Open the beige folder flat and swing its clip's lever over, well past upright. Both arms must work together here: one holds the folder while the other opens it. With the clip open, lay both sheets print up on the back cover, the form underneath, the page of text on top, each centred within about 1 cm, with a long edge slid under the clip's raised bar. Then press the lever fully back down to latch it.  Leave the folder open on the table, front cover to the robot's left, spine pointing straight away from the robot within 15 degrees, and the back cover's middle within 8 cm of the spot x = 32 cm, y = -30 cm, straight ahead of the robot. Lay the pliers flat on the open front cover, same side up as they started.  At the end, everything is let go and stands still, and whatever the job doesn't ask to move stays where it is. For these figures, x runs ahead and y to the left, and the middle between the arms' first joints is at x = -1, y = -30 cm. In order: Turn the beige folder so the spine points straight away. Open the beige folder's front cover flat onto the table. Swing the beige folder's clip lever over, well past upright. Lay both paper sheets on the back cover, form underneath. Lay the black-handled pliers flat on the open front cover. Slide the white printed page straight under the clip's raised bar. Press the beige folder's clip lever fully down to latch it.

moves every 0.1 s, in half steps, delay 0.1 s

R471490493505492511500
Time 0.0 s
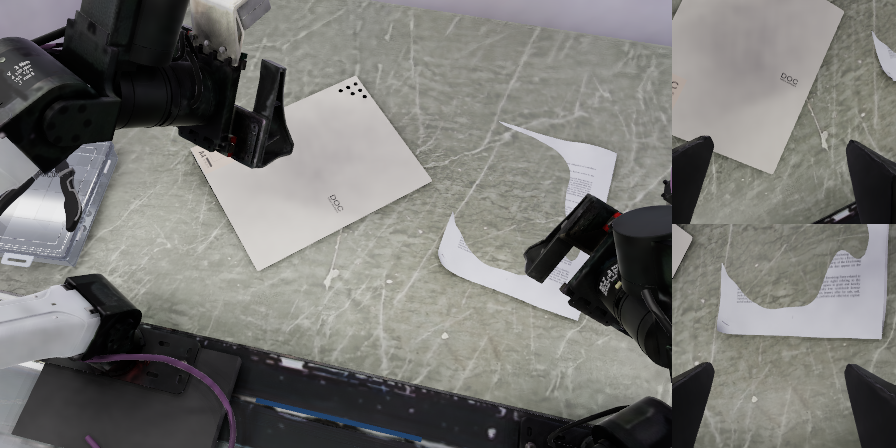C563 R567644311508567574586532461091 L480621344555563554579482441090

R444480483508484523500
R440478482510484524500
R432480476505482530494
R429484471502484532494
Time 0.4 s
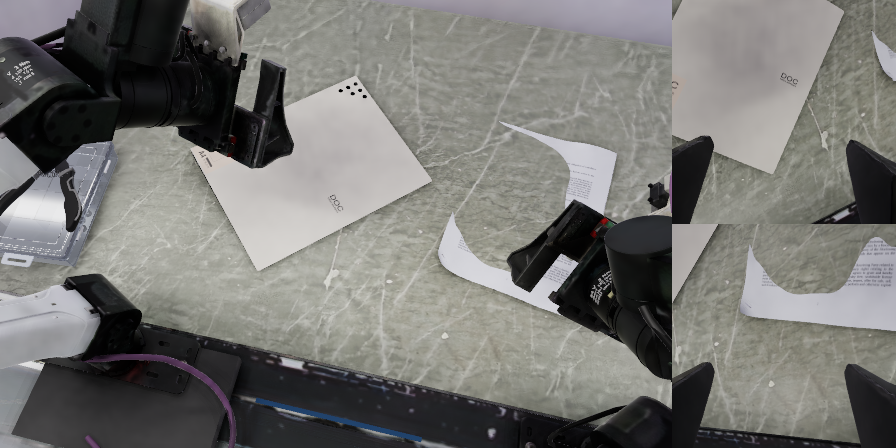C563 R559641308495564577587541472089 L480621344555563554579482441090

R433488470497484530495
R427494463491482529500
R428500458486484528500
R429504456484482525500
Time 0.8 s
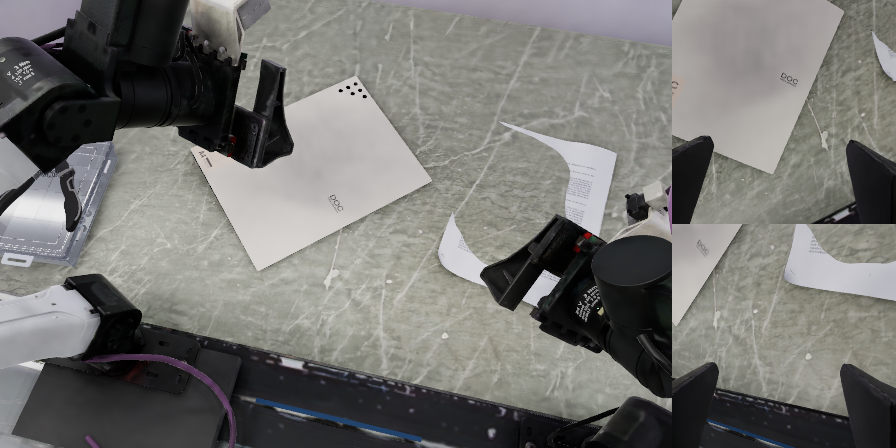C563 R548641303478564573584551481085 L480621344555563554579482441090

R422500454480482519493
R423496455475484517493
R423490457474484513495
R427464481480490511500
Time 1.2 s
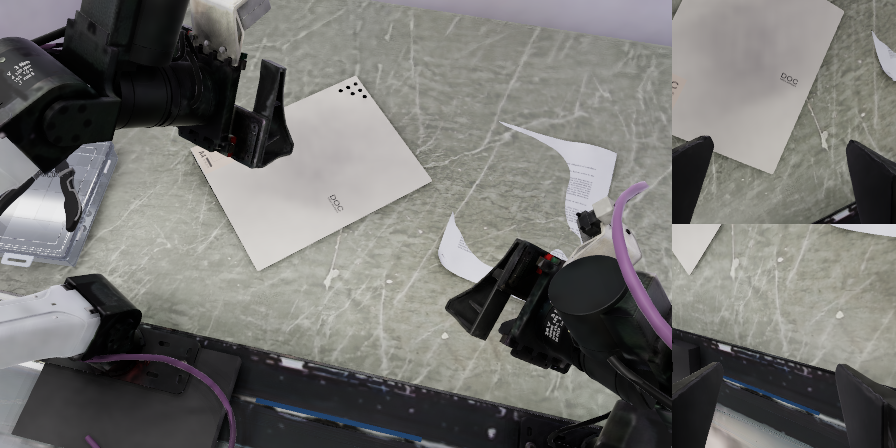C563 R537645295467572561584552485078 L480621344555563554579482441090

R431442503485496508500
R430434518489498505500
R431436520490496501500
R456454540490500494494
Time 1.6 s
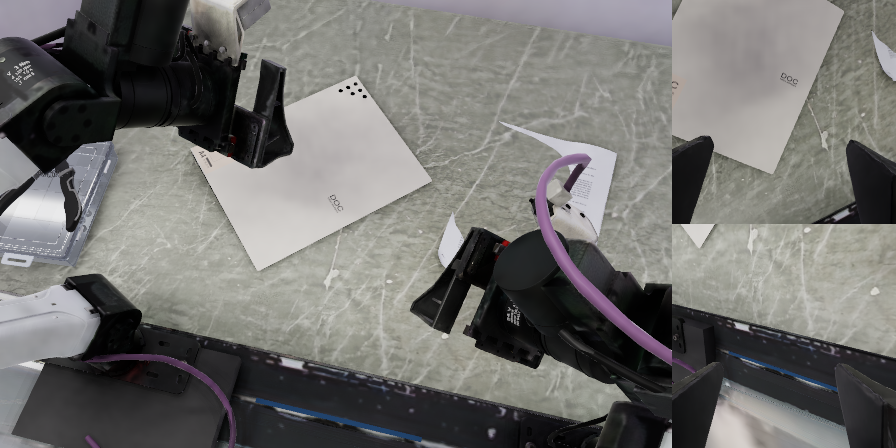C563 R527639296467578554586549483078 L480621344555563554579482441090

R483466562493502487494
R504472581496506483495
R526482586497504480500
R537488579499500480500
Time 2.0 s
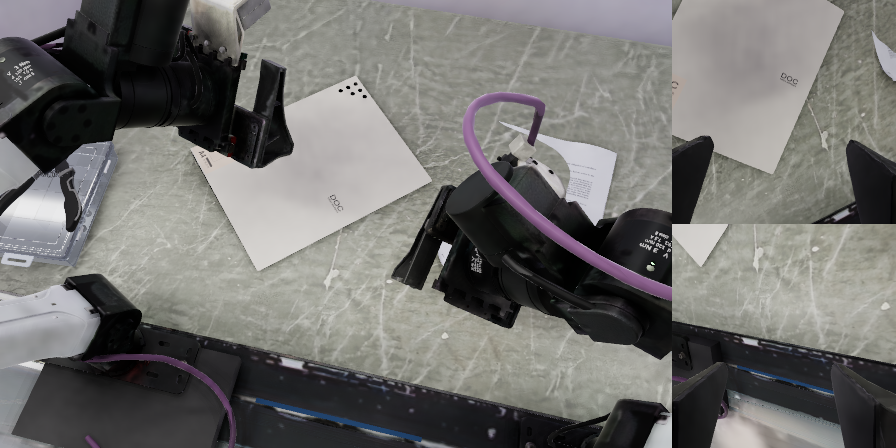C563 R526638307476583550589540476072 L480621344555563554579482441090

R548490575499498480500
R536486555500496485500
R538486554499496486493
R545490555499496486493
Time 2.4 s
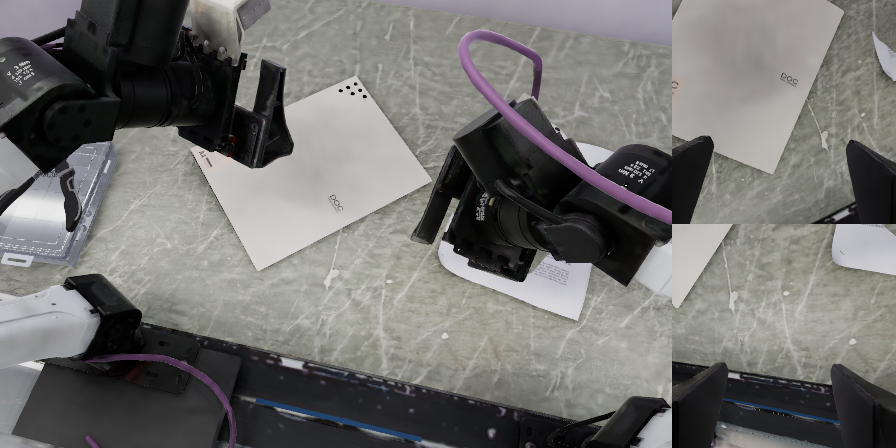C563 R533640317485586548591530473070 L480621344555563554579482441090

R558494566496500484495
R544492553499498488500
R547492546497496488500
R551492545496496491500
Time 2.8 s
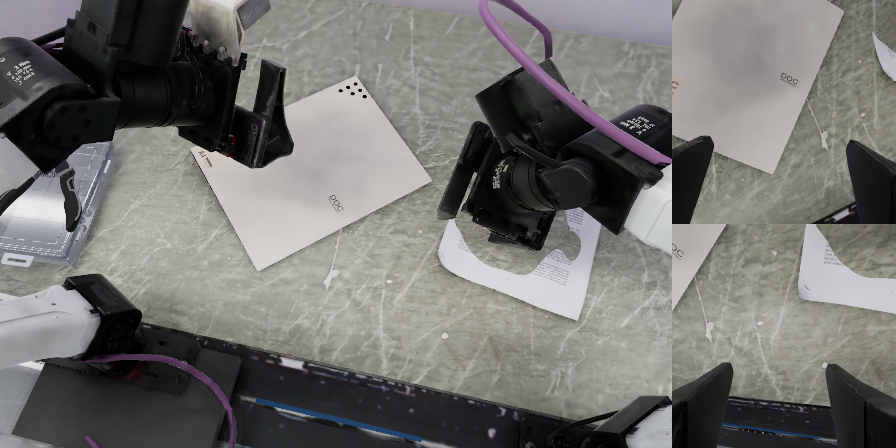C563 R541642325493589545593522469065 L480621344555563554579482441090

R565494554495498489500
R555494546498500490500
R553498538494496491494
R557500537494496491494
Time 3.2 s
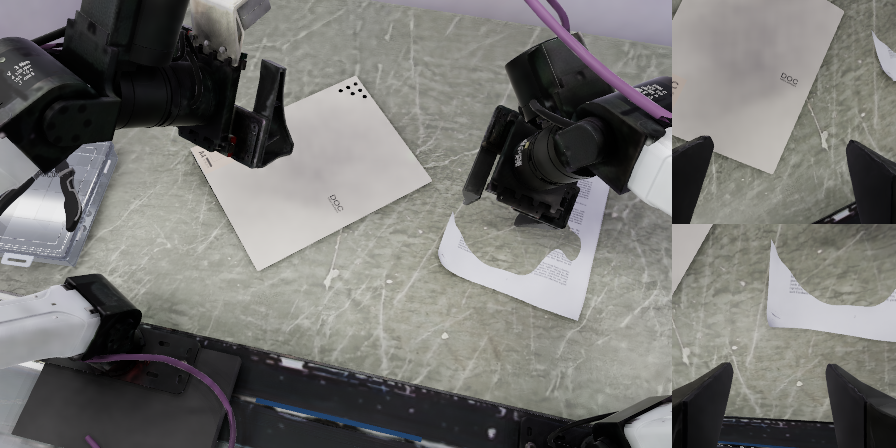C563 R550645331499591540593516466064 L480621344555563554579482441090

R569502546492498492495
R559500539494498493500
R555504531490496494500
R557506529490494494500
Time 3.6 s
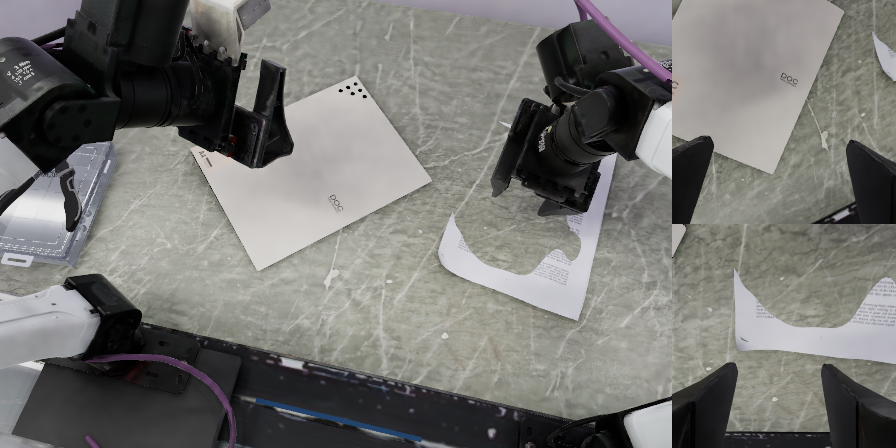C563 R560649336504594535593510464059 L480621344555563554579482441090

R570512534486496495500
R561508528489498497500
R559512522487496497493
R558516518487496499493
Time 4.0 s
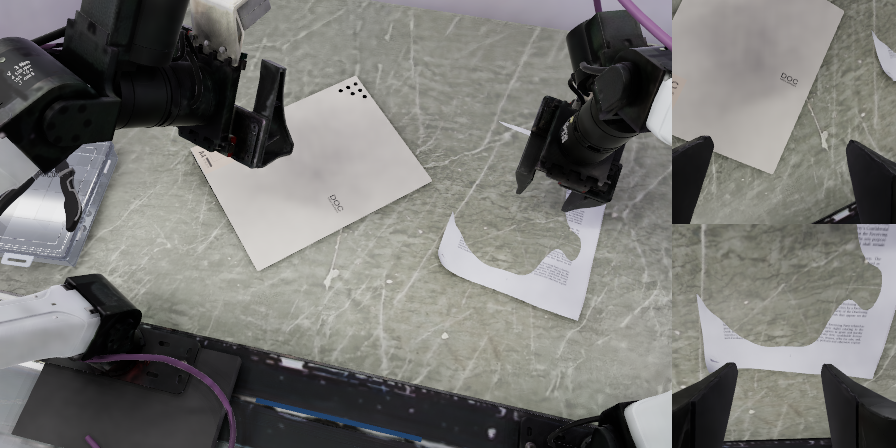C563 R571653340506596526592505461057 L480621344555563554579482441090

R571522519484496500495
R560516516487498499500
R558522510486496501500
R555524507484494504500
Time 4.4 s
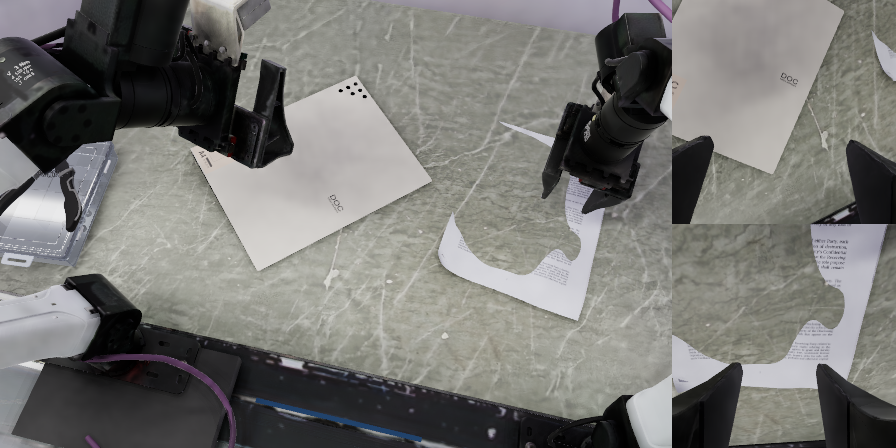C563 R581659341507598517592501460052 L480621344555563554579482441090

R562530507483496504500
R557524506484498504500
R546522501485498506494
R532514498489496505494
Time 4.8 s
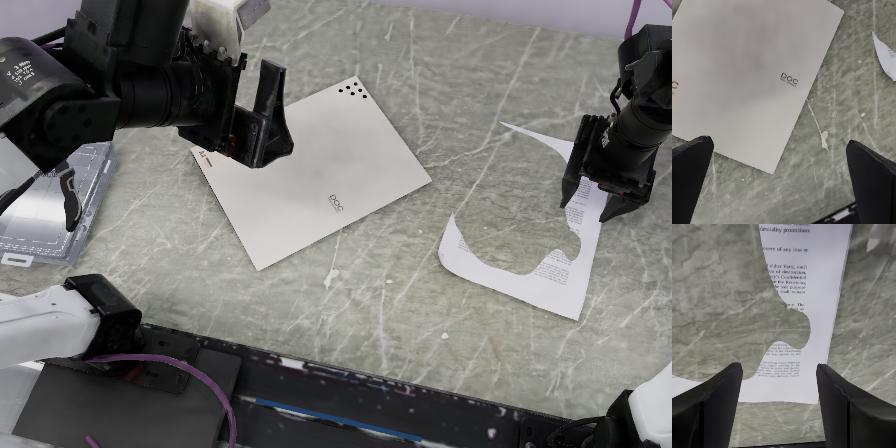C563 R589666341506600508591498459051 L480621344555563554579482441090

R529510501491496506495
R529510499491496506500
R525506502493498506500
R521502503495498503500
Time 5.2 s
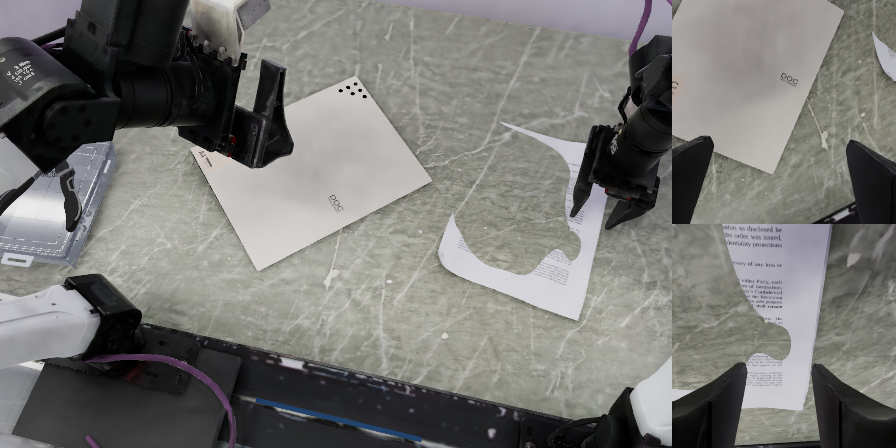C563 R593670340503600503592498460046 L480621344555563554579482441090

R517500504495498503500
R515498502495498503500
R517498502495498503500
R516498500495500503500
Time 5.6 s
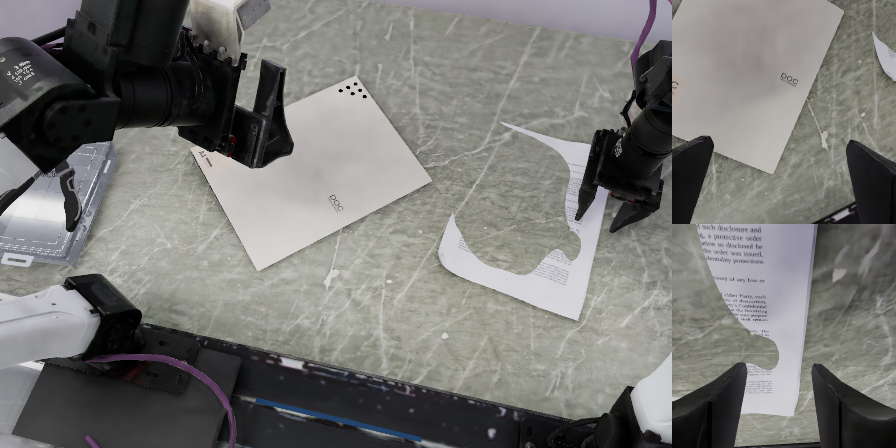C563 R595673340502600500592498460046 L480621344555563554579482441090

R515494500
R509492502
R505488505
R503486505
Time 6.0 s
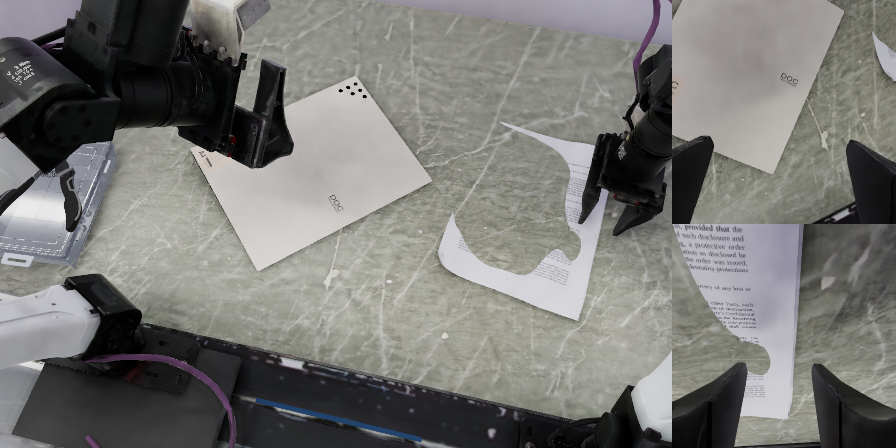C563 R597674340502600499592498460046 L480621344555563554579482441090

R503486505
R503486503
R502488501
R501494498
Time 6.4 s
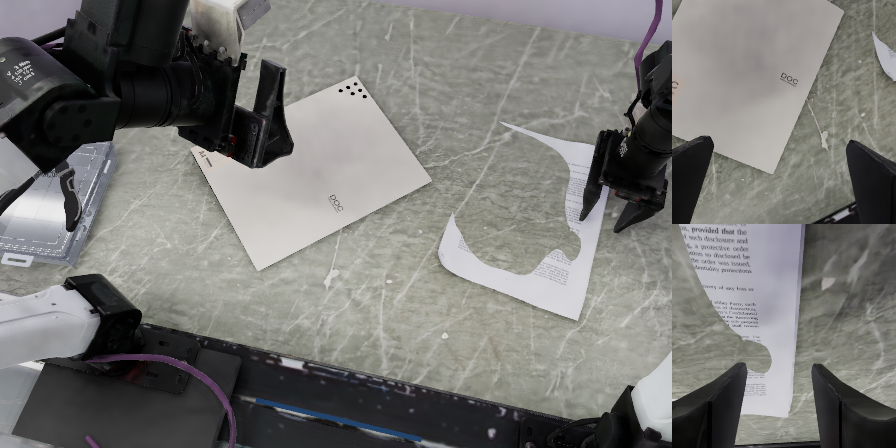C563 R597672341501600499592498460046 L480621344555563554579482441090

R501498498
hold
hold
hold
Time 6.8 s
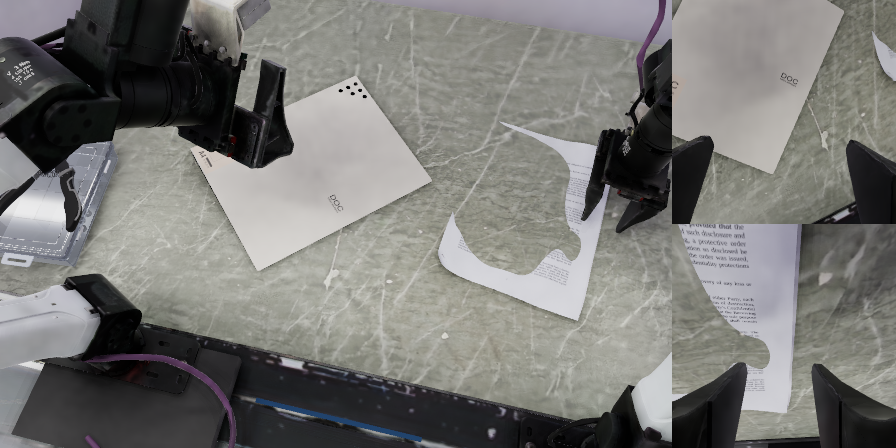C563 R597672340501600498592498460046 L480621344555563554579482441090

hold
R502514501
R502526500
R504536501
R504542499
R503542495
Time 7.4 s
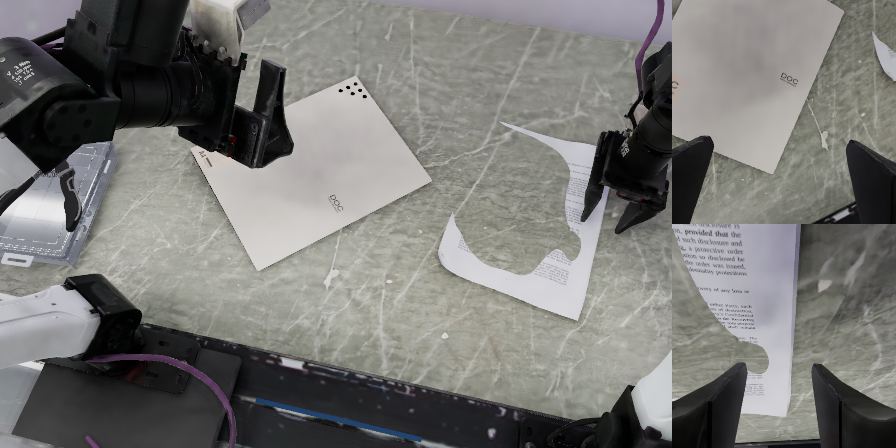C563 R598674341501600498592498460046 L480621344555563554579482441090

R500540492
R500536492
R498534492
R498534492
